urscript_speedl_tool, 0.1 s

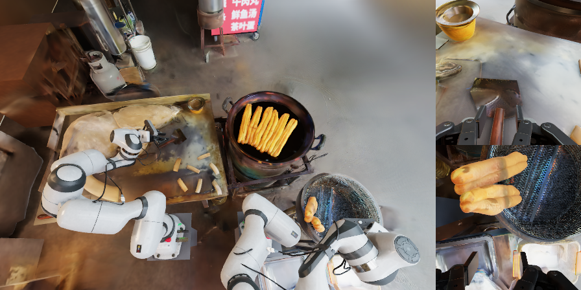R 560 948 -2, 9 99 5, 100 -9 -3, 57. L -359 1111 643, 60 70 40, 56 -1 -83, 42. Camera 1335, 0 89 46, 100 0 0

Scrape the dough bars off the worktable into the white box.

speedl(in_tool([-0.093, 0.018, 0.087, -0.04, -0.04, 0.00]), a=5) # right
rq_move(91) # right
speedl(in_tool([-0.067, -0.015, 0.064, -0.06, 0.00, 0.03]), a=5) # left
rq_move(134) # left
